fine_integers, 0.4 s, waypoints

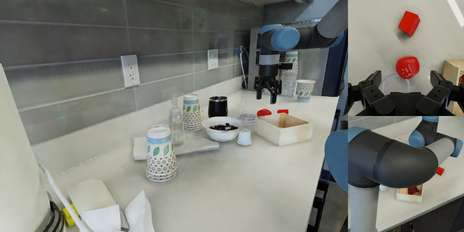R 511 -299 93, 1 0 -100, -92 40 -1, 84. Camera 83 535 328, 76 -57 -31, -62 -78 -7
51102,-29901,9289,-17189,26235,-97,8383

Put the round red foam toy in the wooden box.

51127,-29329,8870,-16836,26482,-41,8405
